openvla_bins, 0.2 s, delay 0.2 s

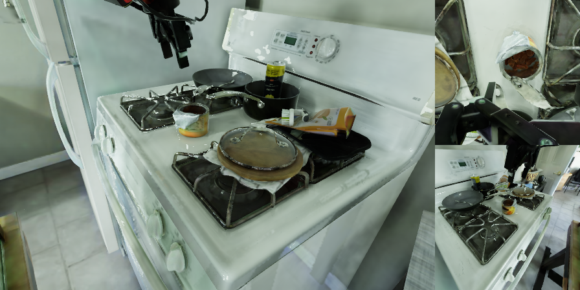R -95 -189 584, 15 77 62, -52 -48 71, 88. Camera 348, 4 -84 -53

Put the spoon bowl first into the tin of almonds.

129 122 137 129 128 126 255
